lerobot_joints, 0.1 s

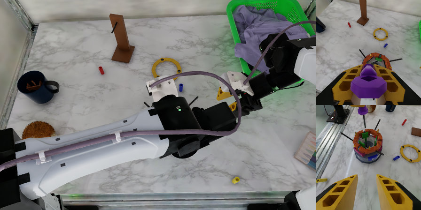R joints 8 99 71 -65 -48 -94, 281 -146 126, -11 73 -67, 99 15 1, 36. L joints -67 105 91 -71 -48 -83, 249 20 177, 70 22 -68, 30 -95 0, 19. Camera -4 8 696, 45 4 -89, -1 -100 -5
{"right_j1.pos": 7.8, "right_j2.pos": 98.5, "right_j3.pos": 71.0, "right_j4.pos": -64.7, "right_j5.pos": -47.9, "right_j6.pos": -94.2, "right_grip.pos": 39, "left_j1.pos": -67.5, "left_j2.pos": 104.8, "left_j3.pos": 90.7, "left_j4.pos": -70.7, "left_j5.pos": -47.7, "left_j6.pos": -83.4, "left_grip.pos": 20}

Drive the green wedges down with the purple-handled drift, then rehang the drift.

{"right_j1.pos": 7.8, "right_j2.pos": 98.5, "right_j3.pos": 71.0, "right_j4.pos": -64.7, "right_j5.pos": -47.9, "right_j6.pos": -94.2, "right_grip.pos": 39, "left_j1.pos": -67.6, "left_j2.pos": 104.9, "left_j3.pos": 90.5, "left_j4.pos": -71.2, "left_j5.pos": -47.7, "left_j6.pos": -83.2, "left_grip.pos": 0}
